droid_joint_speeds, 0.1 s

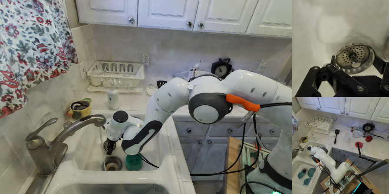R joints 11 72 -6 -75 -20 167 -2, 770 92 -170, 37 -10 -92, -49 82 -28, 81. Camera 312 532 569, 39 -76 -51, -87 -49 6

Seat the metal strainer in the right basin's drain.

[-0.70, -0.32, 0.98, -0.54, -0.12, -0.07, -1.01, 0.29]
